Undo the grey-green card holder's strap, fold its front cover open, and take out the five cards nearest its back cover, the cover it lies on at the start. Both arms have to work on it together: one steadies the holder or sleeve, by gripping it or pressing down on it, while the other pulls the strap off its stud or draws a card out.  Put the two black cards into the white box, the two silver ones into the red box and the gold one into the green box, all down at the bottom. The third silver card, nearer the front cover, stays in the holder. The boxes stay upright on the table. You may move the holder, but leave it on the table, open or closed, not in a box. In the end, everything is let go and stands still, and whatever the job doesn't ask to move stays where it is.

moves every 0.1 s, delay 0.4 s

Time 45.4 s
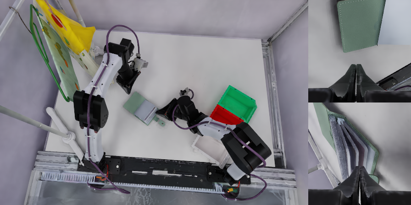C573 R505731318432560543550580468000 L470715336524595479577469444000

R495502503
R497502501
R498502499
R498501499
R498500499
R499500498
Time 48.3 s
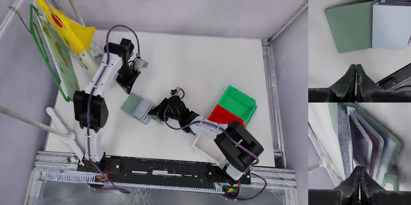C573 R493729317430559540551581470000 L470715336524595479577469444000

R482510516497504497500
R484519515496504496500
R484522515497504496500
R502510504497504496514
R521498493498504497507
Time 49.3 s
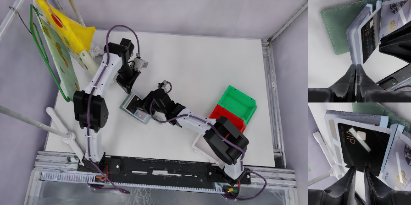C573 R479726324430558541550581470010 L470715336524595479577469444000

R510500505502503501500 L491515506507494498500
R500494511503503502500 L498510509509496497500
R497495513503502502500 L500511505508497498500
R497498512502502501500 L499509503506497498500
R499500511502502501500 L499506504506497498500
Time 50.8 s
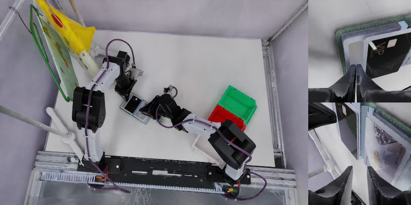C573 R485728319431559541551580469018 L465733333524595478581468451000

L499510501
L499510501
L499510501
L499510501
L499510501
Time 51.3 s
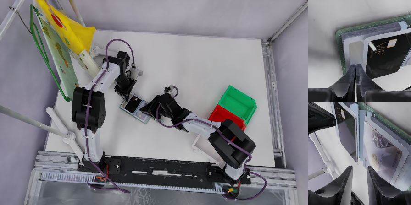C573 R486728320431560541551580469018 L465733333525595479581468451000

L499510501
L499510501
L499510501
L499510501
L499510501
R496501505 L499510501
R493501509500501500500 L499510501
R493501509 L499510501
R494502507 L499510501
R495503505 L499510501
R495504506 L499510501
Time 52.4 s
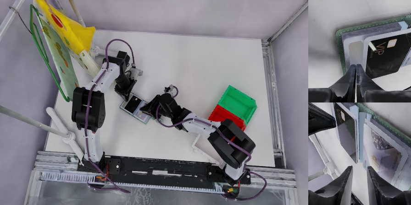C573 R486729321431560542551580469018 L465733333525595479581468451000

R496505505 L499510501
R497506503 L499510501
R497508502 L499510501
R497508501 L499510501
R499506500 L499510501
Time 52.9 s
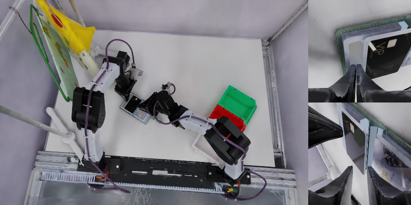C573 R483729325431558543550581470018 L465733333525595479581468451000

R500504499 L499510501
R500501498 L499510501
L499510501
L499510501
R500501498 L499510501
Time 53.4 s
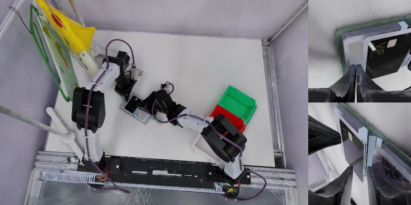C573 R481731326431559543550581469018 L465733333525595479581468451000

R500502498 L499510501
R500501498 L499510501
L499510501
L499510501
L499510501
L499510501
L499510501
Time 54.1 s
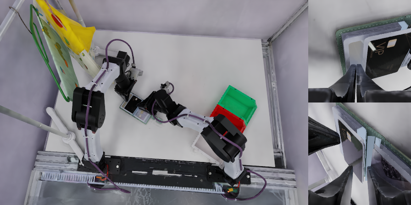C573 R481731326432559543551580469018 L465733333525595479581468451000

R499501501 L499510501
R498502502 L499510501
R497504502 L499510501
R496505503 L499510501
R497505502 L499510501
R498504501 L499510501
R499503500500501500495 L499510501
R500502500500501500495 L499510501
R500502501500501500492 L499510501
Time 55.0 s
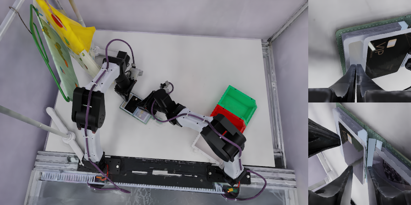C573 R481731326432560543551580468018 L465733333525595479581468451000

R500502500500500500493 L499510501
R499502500500500500494 L499510501
R498499501501500501495 L499510501
R498498501 L499510501
R498498501 L499510501
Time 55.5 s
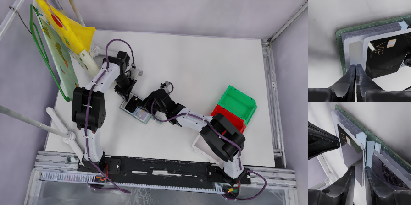C573 R481732327433560543551580467009 L465733333525595479581468451000

R498498501 L499510501
R499498501 L499510501
R499498500501500501505 L499510501
R499498500 L499510501
R499498501 L499510501
R499498501 L499510501
R499498500 L499510501
R499498500 L499510501
L499510501
L499510501
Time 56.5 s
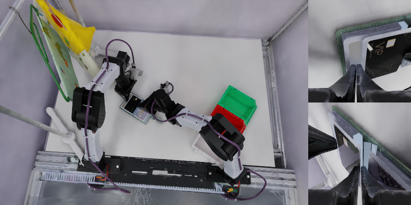C573 R481733327433561543551579467003 L465733333525595479581468451000

L499510501
L499510501
L499510501
L499510501
L499510501
R502498499 L499510501
R504498497 L499510501
R506497496 L499510501
R508497495 L499510501
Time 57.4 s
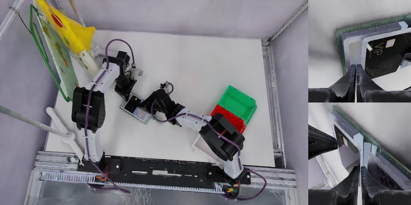C573 R481733327433560543551580468003 L465733333525595479581468451000

R510497493 L499510501
R513496492 L499510501
R514496491498499498500 L499510501
R515496490497499497500 L499510501
R513498491497499497500 L499510501
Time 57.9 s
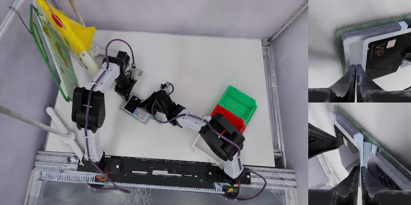C573 R481733327432558545549581469003 L465733333525595479581468451000

R511499492497499497500 L499510501
R509499493497498497500 L499510501
R508499494497498497500 L499510501
R508500494497498497500 L499510501
R508499493497498497500 L499510501
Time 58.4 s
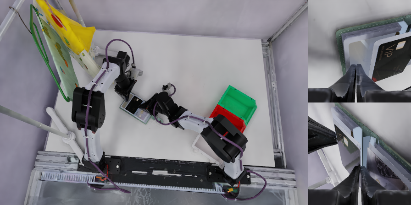C573 R483732326432557546548582469002 L465733333525595479581468451000

R507500493497498497500 L499510501
R506500495497499497500 L499510501
R504502496498499498500 L499510501
R502504498 L499510501
R501503499 L499510501
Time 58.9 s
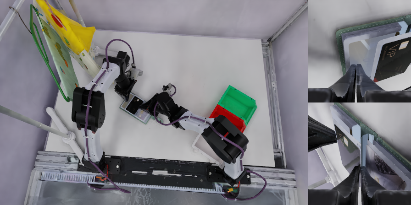C573 R484731325432558545548582469002 L465733333525595479581468451000

R500502499 L499510501
L499510501
L499510501
L499510501
R502501498 L499510501
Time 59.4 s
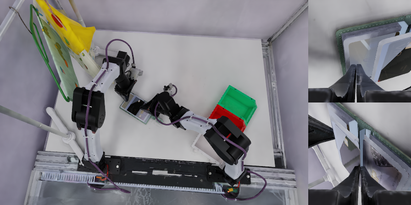C573 R485731324433560544550580468002 L465733333525595479581468451000

R504501497 L499510501
R506500495 L499510501
R507499495 L499510501
R507499495 L499510501
R507499496 L499510501
R505499498 L499510501
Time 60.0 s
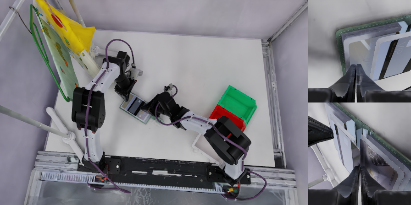C573 R486731323433560544550580467002 L465733333525595479581468451000

R503499499 L499510501
L499510501
L499510501
L499510501
L499510501
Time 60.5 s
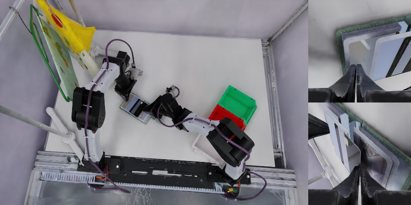C573 R488731321433560543551580467002 L465733333525595479581468451000

L499510501
L499510501
L499510501
L499510501
L499510501
L499510501
L499510501
R500499501500500500522 L499510501
R500499501500500500522 L499510501
R500499501500500500517 L499510501
R501503500 L499510501
R501504499 L499510501
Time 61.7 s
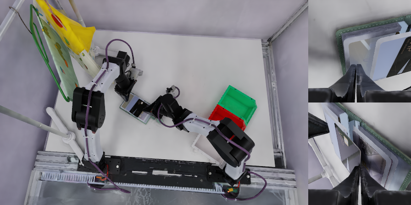C573 R488731321433560543551580467004 L465733333525595479581468451000

R501503499 L499510501
R501503500 L499510501
R501503499 L499510501
R501503499 L499510501
R501503500 L499510501
R501503500 L499510501
R501503500 L499510501
R500503499 L499510501
R500503500 L499510501
R500503500 L499510501
R500503500 L499510501
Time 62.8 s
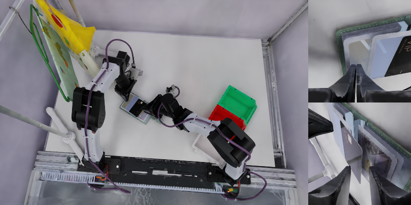C573 R488730321432559543550581469023 L465733333525595479581468451000

R500503500 L499510501
R500503500 L499510501
R500502500 L499510501
R500502500 L499510501
R498502501502500504495 L499510501
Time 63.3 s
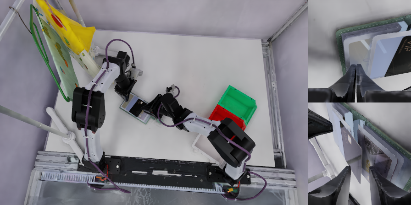C573 R488730321432559543550580468023 L465733333525595479581468451000

R495501503505500508495 L499510501
R494502504507500511500 L499510501
R492501505508500513500 L499510501
R494501504506500510500 L499510501
R496501502504500507500 L499510501
R499501500502500504495 L499510501
R500502499502500503495 L499510501
R500501499501500502492 L499510501
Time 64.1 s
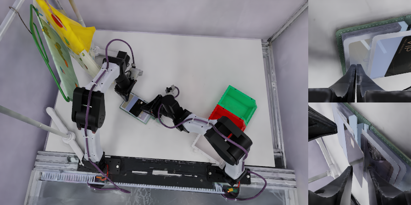C573 R487730323428552546544585472018 L465733333525595479581468451000

R499500499502500503493 L499510501
R499499500502500503494 L499510501
R498497501502500503495 L499510501
R498497500501499501496 L499510501
L499510501
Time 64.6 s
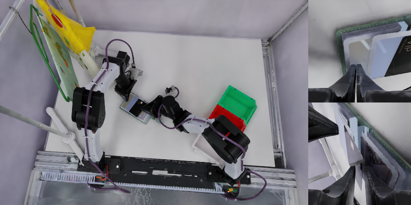C573 R486731323427550547542586473009 L465733333525595479581468451000

R500502498 L499510501
R500502499 L499510501
R501502499500500499505 L499510501
R504501497501500500500 L499510501
R506499495502500502500 L499510501
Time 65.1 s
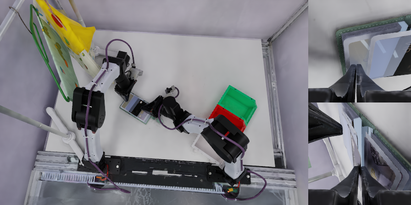C573 R486730323426547548539588474003 L465733333525595479581468451000

R509497493503499504500 L499510501
R511495493503499505500 L499510501
R512493492503499505500 L499510501
R512492492503500504500 L499510501
R513490491502500503500 L499510501
R515488490 L499510501
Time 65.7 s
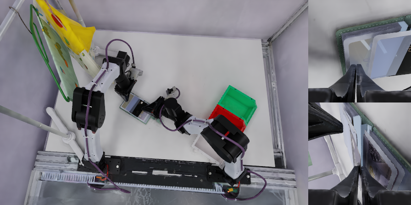C573 R487730323425545549538589475003 L465733333525595479581468451000

R517485489 L499510501
R517483489 L499510501
R517476489 L499510501
R518470489502499502505 L499510501
R513474492502499502500 L499510501
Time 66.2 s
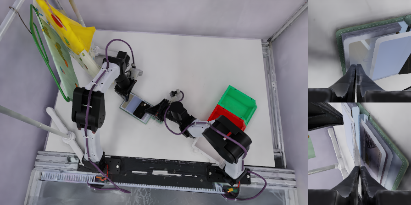C573 R492729319423540550533592478002 L465733333525595479581468451000

R505476497504499503500 L499510501
R499481500504499503500 L499510501
R498485500503499503500 L499510501
R498484500503499503500 L499510501
R498484500504499503500 L499510501
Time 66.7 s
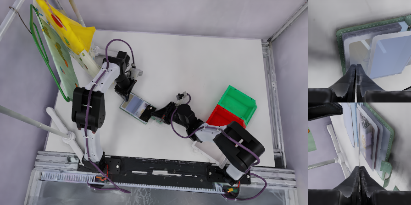C573 R499726315424542549535591475001 L465733333525595479581468451000

R498484500504499503500 L499510501
R498487500503499502500 L499510501
R498491501 L499510501
R499496500 L499510501
L499510501
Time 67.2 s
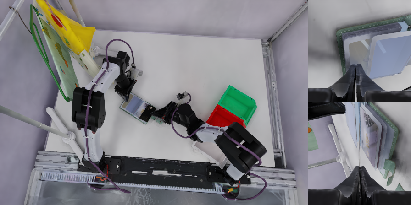C573 R499724315423541549534591476001 L465733333525595479581468451000

L499510501
L499510501
R509487494501494496500 L499498501
R519474487502487491500 L499487501
R528462481503481488500 L500477501
R532459478504478485500 L500466502503500499500
R531471473502476483500 L500468502503500499500
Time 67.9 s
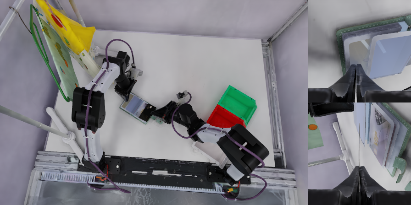C573 R499722315422539549533592479001 L465733333525595479581468451000

R531486468498475480500 L500474501503500499500
R525502470495480482500 L500481498
R528505469494480482500 L499484498
R532502467495478482500 L500485500503499499500
R526499474496483486500 L500485501504499498500
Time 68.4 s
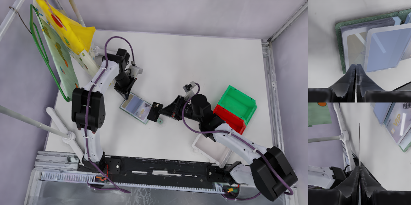C573 R508702311418542539545589496001 L465729334525595479581468451000

R529495473499481487500 L500487502504499499500
R532497468499479486500 L500490502503500499500
R539498465499477484500 L500497500
R543497465499476483500 L500502499
R544500461499474483500 L500504500
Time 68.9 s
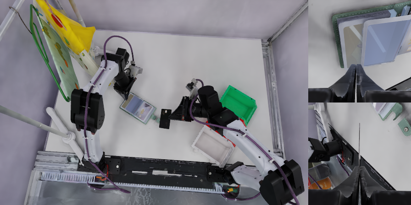C573 R518699304421558521560579508001 L465727333525595480581468451000

R545503458498473482500 L500503500
R534505466497480487500 L500503500
R535505467497480487500 L500503500
R538505468498480485500 L500503500
R532503475498485488500 L500503500
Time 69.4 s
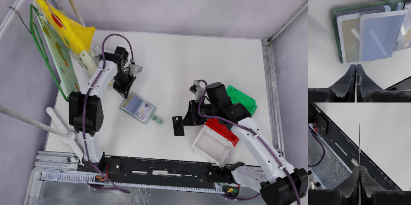C573 R530696296430571506569566528001 L465724333525595482581469450000

R535502474499483486500 L500503500
R539503472499482485500 L500503500
R533501477499485487500 L500503500
R534501477499485487500 L500503500
R533501477499486487500 L500503500
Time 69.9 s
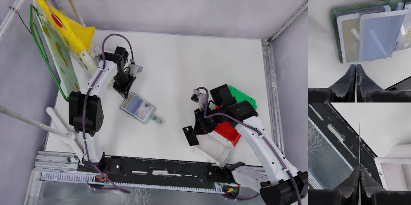C573 R541697286440580492569557545001 L465724333525595482581469450000

R533501477498486487500 L500503500
R526500482497490489500 L500502500
R523500483497491490500
R521501484496492491500
R520500485496493491500
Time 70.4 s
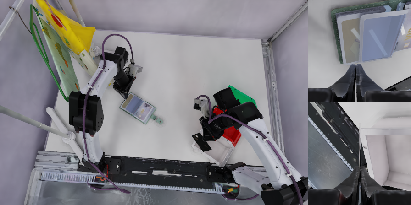C573 R551698279452587486566546560001 L465724333525595482581469451000

R519500485496494492500
R518501485495495492500
R517501486495495492500
R517501485495495492500
R516502485494496492500
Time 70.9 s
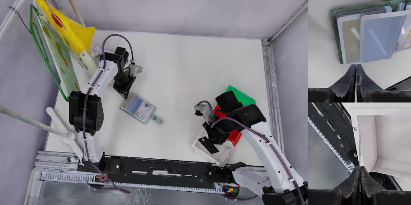C573 R557698276460590484562539568001 L465725333525595482581469451000

R514502486494497493500
R511502487493498494500
R509502488493499495500
R508502488493500495500
R508502488493500496500
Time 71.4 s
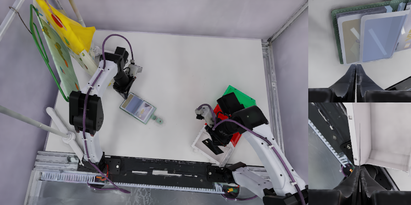C573 R560698275465592484559535573001 L465725333525595482581469451000

R507502488493500496500
R506502490493500496500
R505502493495501497500
R503502496496501498500
R501502499
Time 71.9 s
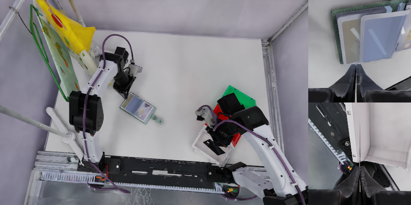C573 R561698274467593483558534574001 L465725333525595482581469451000

hold
R499501501
hold
hold
hold
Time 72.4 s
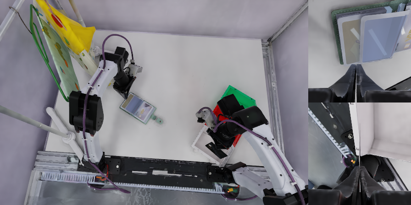C573 R563698271470593478559536572001 L465725333525595482581469451000

R499514503501500500490
R498529505
R498531506
R497534511503500501500
R495532515505500502500
R495533514505500502500
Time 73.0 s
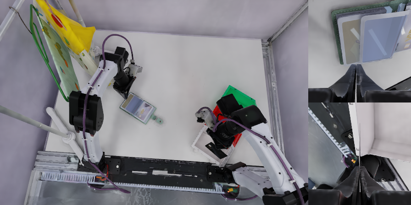C573 R563699271470593477560536572000 L465725333525595482581469451000

R496524513505500502500
R496520513505500502500
R496517512505500501500
R497518510504500501500
R497517508503500501500
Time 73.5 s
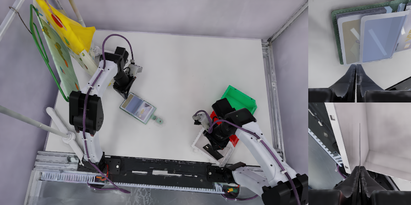C573 R563712271472592474560538570000 L465725333525595482581469451000

R497514508503500501500
R497512507503500501500
R498511507503500501500
R498512506
R498511505
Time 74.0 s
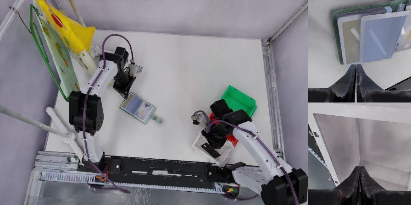C573 R563719272471593476560537571000 L465725333525595482581469451000

R498508505
R498505505
R498503505502500501514
R498502504502500500513
R499502504501500500512
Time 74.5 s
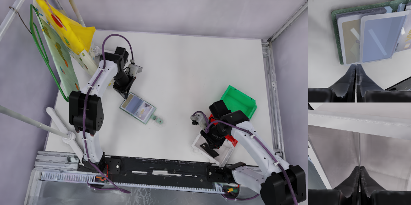C573 R563722273471593477560537571000 L465725333525595482581469451000

R499502503
R499502503
R499501502
hold
hold
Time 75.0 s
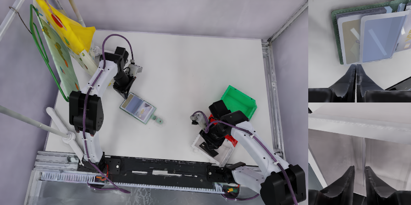C573 R563723273470593478560536571013 L465725333525595482581469451000

hold
hold
R501486500 L512497492499500499500
R502472501 L524495483498500498500
R500458501 L531494479
